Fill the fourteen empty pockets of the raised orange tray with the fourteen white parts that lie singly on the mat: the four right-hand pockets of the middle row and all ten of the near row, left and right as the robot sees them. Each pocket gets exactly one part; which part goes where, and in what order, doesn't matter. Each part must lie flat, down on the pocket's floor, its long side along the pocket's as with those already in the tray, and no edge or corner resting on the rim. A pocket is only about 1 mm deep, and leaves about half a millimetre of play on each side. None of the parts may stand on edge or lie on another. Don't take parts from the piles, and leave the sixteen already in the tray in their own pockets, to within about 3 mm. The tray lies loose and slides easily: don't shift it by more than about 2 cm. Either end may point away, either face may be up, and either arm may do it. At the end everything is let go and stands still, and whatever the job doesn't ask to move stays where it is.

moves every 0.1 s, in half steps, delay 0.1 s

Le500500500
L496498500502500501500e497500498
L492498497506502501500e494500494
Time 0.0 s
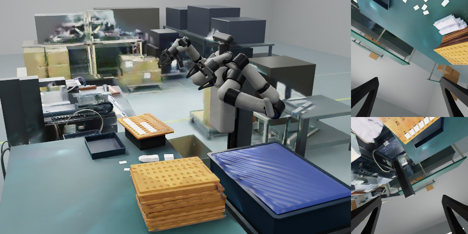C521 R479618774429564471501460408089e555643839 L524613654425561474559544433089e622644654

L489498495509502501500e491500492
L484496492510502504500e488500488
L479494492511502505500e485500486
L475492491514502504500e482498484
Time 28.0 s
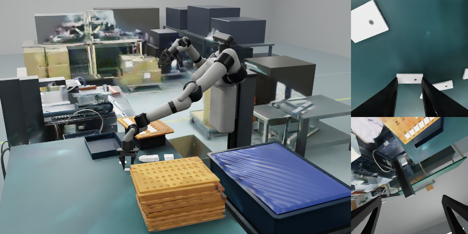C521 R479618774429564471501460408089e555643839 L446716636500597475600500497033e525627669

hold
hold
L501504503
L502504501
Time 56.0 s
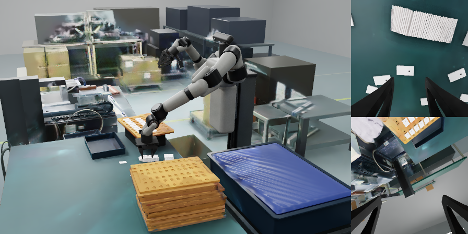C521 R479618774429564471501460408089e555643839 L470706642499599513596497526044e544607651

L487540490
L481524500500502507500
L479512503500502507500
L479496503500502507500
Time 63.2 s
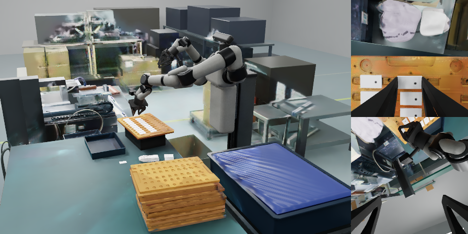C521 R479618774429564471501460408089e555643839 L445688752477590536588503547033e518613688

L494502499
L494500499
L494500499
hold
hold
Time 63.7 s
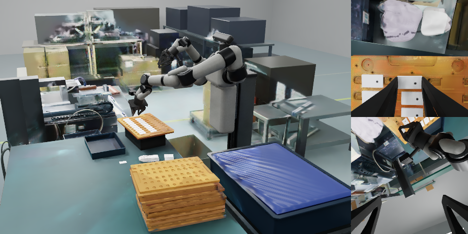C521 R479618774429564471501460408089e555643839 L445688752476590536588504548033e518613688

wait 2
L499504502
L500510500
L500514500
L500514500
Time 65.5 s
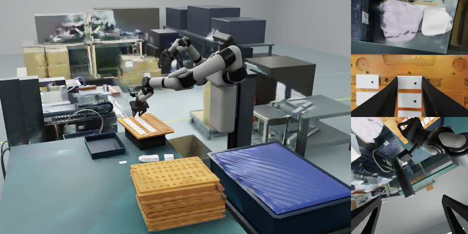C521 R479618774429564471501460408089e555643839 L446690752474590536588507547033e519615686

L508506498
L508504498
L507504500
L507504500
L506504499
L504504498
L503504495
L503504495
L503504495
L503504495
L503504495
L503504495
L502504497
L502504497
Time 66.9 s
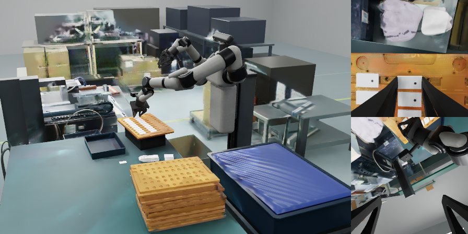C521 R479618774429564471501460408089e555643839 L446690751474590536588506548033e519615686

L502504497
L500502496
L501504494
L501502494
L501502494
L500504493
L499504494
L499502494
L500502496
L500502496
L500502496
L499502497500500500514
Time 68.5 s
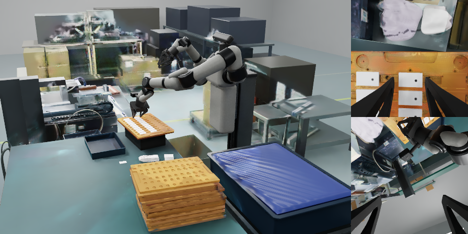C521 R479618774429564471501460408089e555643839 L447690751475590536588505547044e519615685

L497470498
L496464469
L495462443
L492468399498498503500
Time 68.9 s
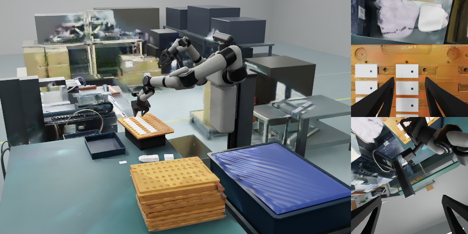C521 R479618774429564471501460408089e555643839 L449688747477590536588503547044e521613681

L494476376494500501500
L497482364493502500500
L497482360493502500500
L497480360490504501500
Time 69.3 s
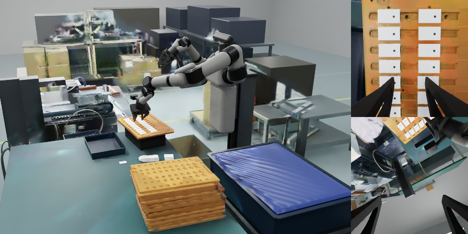C521 R479618774429564471501460408089e555643839 L451686722481592533589501546044e528606669

L499480361488504500500
L500480363489506498500
L496480361489506498500
L497486357487504499500
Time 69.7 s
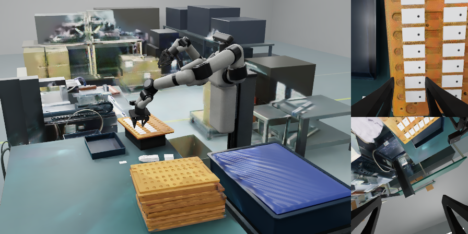C521 R479618774429564471501460408089e555643839 L454685690488596527590500543044e536599660

L498492362487506499500
L501510369489506498500
L500524371489506498500
L505548378490506496500
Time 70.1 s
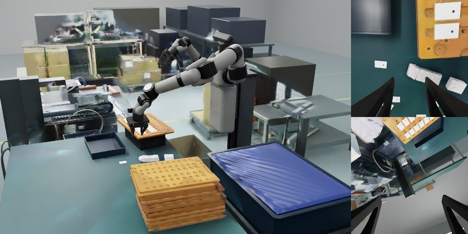C521 R479618774429564471501460408089e555643839 L455686665491598519591500540044e540599657

L505564390493504496500
L500566408495504497500
L496562427496506500500
L493558451499506502500
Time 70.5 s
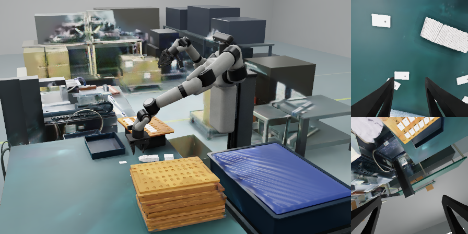C521 R479618774429564471501460408089e555643839 L459699640496599513592499540044e538608656

L493558463
L491552480
L491546499
L486530515503504502500
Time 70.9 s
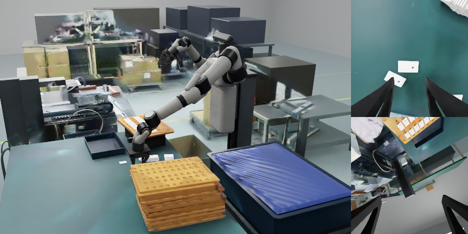C521 R479618774429564471501460408089e555643839 L460710630496599512592499540044e533617659

L483518520502504504500
L486504515
L488496509
L487494506
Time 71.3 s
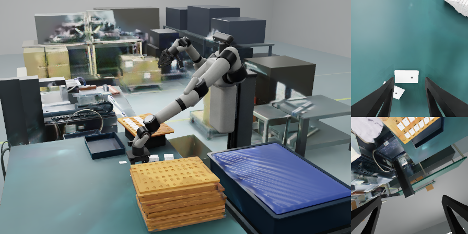C521 R479618774429564471501460408089e555643839 L460715632497599513592498539044e531620662

L485492505
L485492505
L485492505
L488494504
L492496502
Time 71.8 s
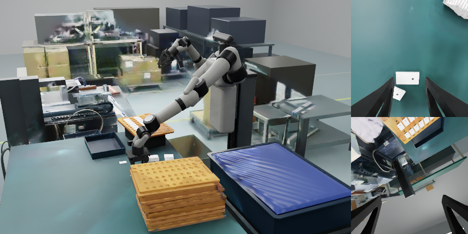C521 R479618774429564471501460408089e555643839 L459714632496599513592499538044e531620662

L496498502
hold
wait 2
L501506503
L502512504
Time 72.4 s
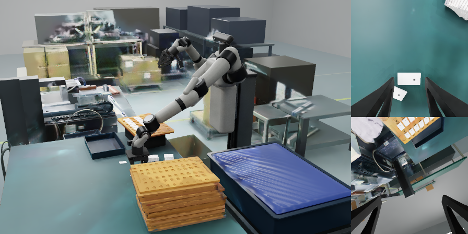C521 R479618774429564471501460408089e555643839 L458714632495599513593499538044e530620662

L502512501
L502514504
L501512503
L500510500
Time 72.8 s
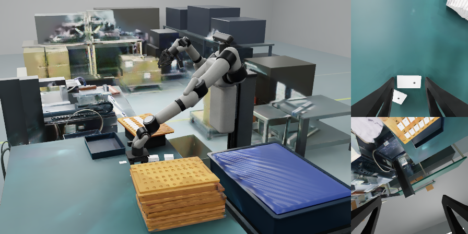C521 R479618774429564471501460408089e555643839 L458716633495599513593500538044e530621662

L502508501501500498495
L505508503501500498495
L504506505501500498495
L506506501501500498495
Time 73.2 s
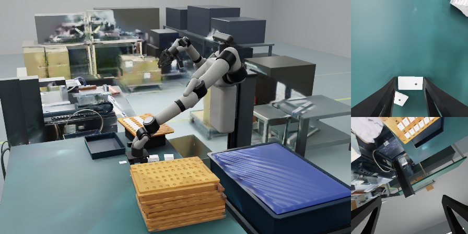C521 R479618774429564471501460408089e555643839 L458716633495599512593500537039e529622663

L504506500501500498495
L503506502501500498495
L506496501501500498495
L504486500501500498495
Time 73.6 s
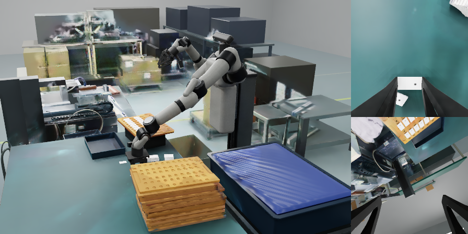C521 R479618774429564471501460408089e555643839 L458716633495599513593500537033e530622663

L502470497500500500495
L504458490500498500508
L501460484
L499470483
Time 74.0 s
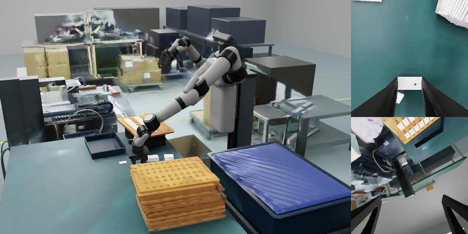C521 R479618774429564471501460408089e555643839 L458712634496599514593499536033e531619661

L503488492
L504496498
L504498498
L505498496
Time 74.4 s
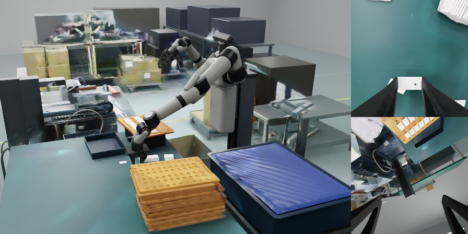C521 R479618774429564471501460408089e555643839 L458710633495599513593500536033e532617660

L505498496
L503498495
L502500497
hold
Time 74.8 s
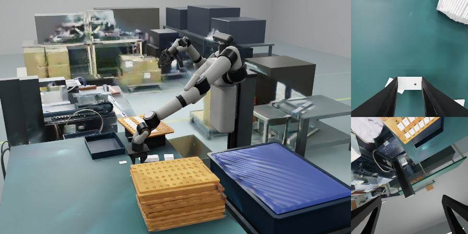C521 R479618774429564471501460408089e555643839 L458710633495599513593500537033e532617660

hold
hold
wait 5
L501488498
L501476498
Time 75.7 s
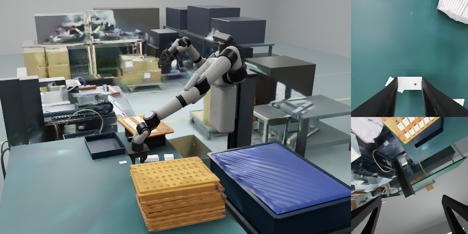C521 R479618774429564471501460408089e555643839 L458709632495599514593499537033e533616660

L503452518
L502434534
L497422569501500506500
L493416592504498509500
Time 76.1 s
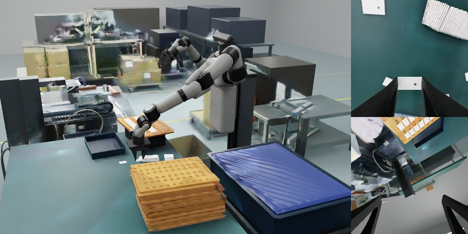C521 R479618774429564471501460408089e555643839 L460701639497599515593497537033e537609657

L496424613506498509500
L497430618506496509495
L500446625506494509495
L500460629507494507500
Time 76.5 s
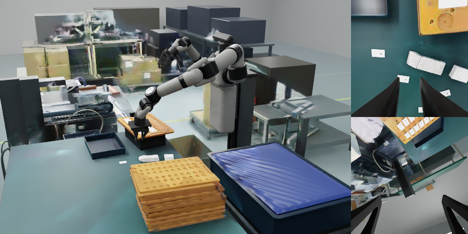C521 R479618774429564471501460408089e555643839 L459686664491598520592500539027e542597656

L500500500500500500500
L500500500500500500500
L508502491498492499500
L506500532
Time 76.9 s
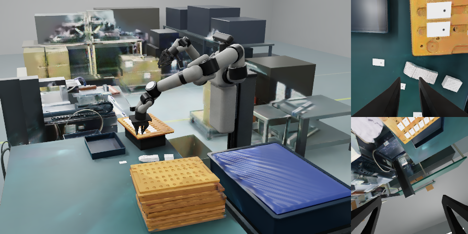C521 R479618774429564471501460408089e555643839 L459684670490597520591501542026e542594657

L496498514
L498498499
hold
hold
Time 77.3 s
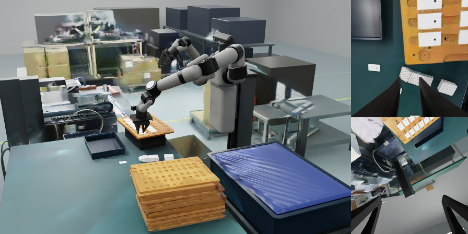C521 R479618774429564471501460408089e555643839 L459684674491597521591500541026e542594657

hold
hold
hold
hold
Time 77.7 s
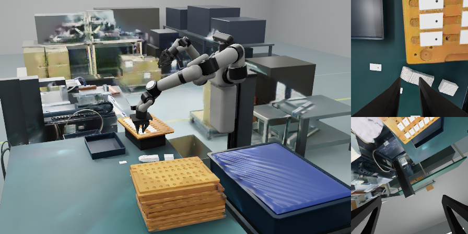C521 R479618774429564471501460408089e555643839 L459683673490597521591501541026e542594657

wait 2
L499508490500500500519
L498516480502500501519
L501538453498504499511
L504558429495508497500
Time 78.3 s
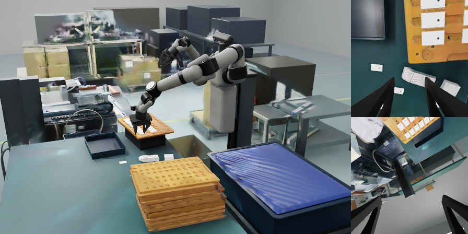C521 R479618774429564471501460408089e555643839 L458685671488597522592502540043e542595657

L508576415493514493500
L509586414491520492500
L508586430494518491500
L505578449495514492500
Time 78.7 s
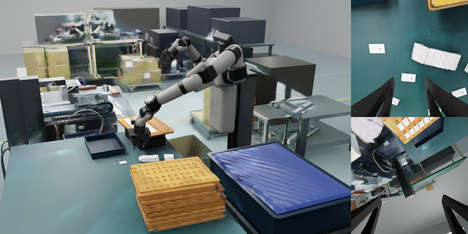C521 R479618774429564471501460408089e555643839 L458698653492598516595503530044e539604656

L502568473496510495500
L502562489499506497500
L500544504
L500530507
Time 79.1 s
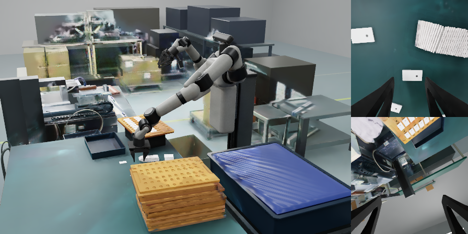C521 R479618774429564471501460408089e555643839 L459711646495599514597501524044e535613658

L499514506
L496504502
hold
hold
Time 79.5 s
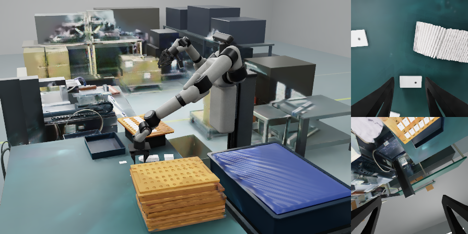C521 R479618774429564471501460408089e555643839 L459713647496599514597500524044e534615659

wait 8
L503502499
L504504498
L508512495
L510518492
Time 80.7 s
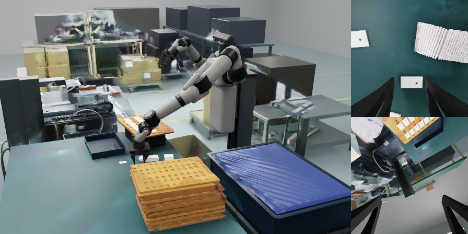C521 R479618774429564471501460408089e555643839 L459714647496599515597500524044e534616659

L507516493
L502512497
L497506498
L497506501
